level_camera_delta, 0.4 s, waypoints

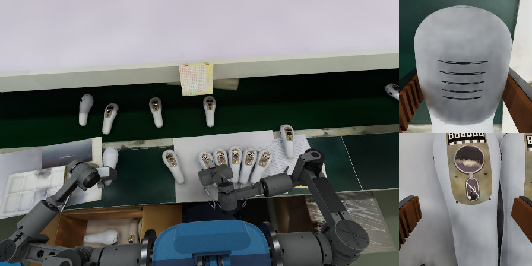R 31 1040 336, -16 85 50, 96 0 29, 63. L -466 1048 300, -1 99 14, -100 0 -7, 47. Camera 1124, -2 89 46, 100 2 0

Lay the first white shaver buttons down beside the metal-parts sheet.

R500514496500500500499 L500507501500500500454
